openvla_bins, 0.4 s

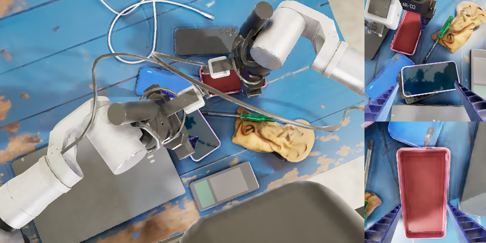R 143 -117 1013, -22 19 96, -19 -97 15, 81. L 7 -8 893, 49 -12 86, 47 87 -15, 102. Camera 997, 0 -16 -99

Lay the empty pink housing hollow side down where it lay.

128 128 128 128 128 129 99 120 113 126 129 129 123 252
